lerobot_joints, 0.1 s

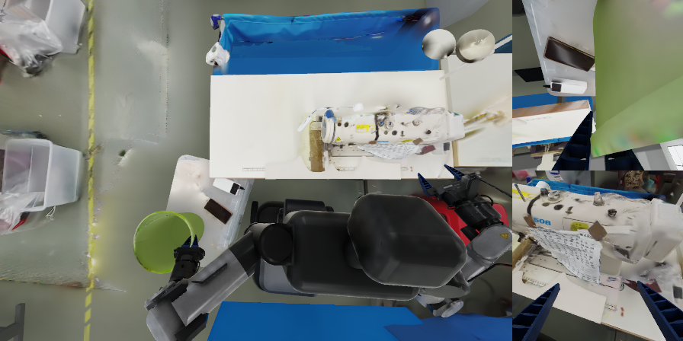R joints 34 -28 -55 -124 84 -73 39, 244 -421 237, 75 29 -59, 37 -93 1, 101. L joints 92 72 -9 -92 -134 49 81, -108 537 133, 52 11 -85, -3 99 11, 12. Camera 156 220 1113, 6 5 -100, 7 -100 -5
{"right_j1.pos": 34.0, "right_j2.pos": -28.4, "right_j3.pos": -55.2, "right_j4.pos": -123.9, "right_j5.pos": 84.3, "right_j6.pos": -72.8, "right_j7.pos": 38.8, "right_grip.pos": 100, "left_j1.pos": 92.0, "left_j2.pos": 71.5, "left_j3.pos": -9.4, "left_j4.pos": -92.0, "left_j5.pos": -134.5, "left_j6.pos": 48.9, "left_j7.pos": 80.8, "left_grip.pos": 12}

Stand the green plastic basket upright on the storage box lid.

{"right_j1.pos": 34.0, "right_j2.pos": -28.4, "right_j3.pos": -55.2, "right_j4.pos": -123.9, "right_j5.pos": 84.3, "right_j6.pos": -72.8, "right_j7.pos": 38.8, "right_grip.pos": 100, "left_j1.pos": 90.9, "left_j2.pos": 71.2, "left_j3.pos": -10.0, "left_j4.pos": -91.5, "left_j5.pos": -134.7, "left_j6.pos": 48.5, "left_j7.pos": 80.7, "left_grip.pos": 0}
